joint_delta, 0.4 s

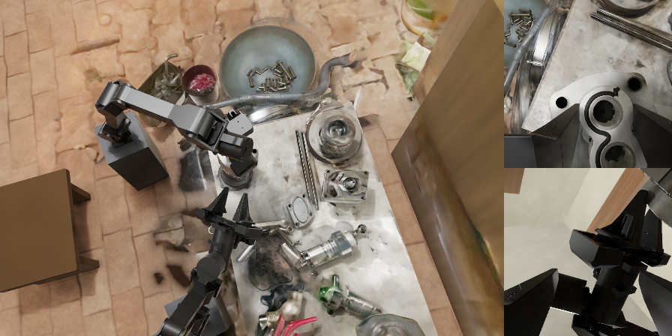R joints 36 65 11 70 -12 148, 242 -85 259, 63 72 29, -50 66 -56, 62. L joints -49 108 111 -77 -21 -54, 314 44 215, 45 4 -89, 14 -99 2, 36. Camera 180 -319 1295, 12 26 -96, 90 -43 0

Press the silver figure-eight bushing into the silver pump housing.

R500500500500500500499 L499493466526498496484
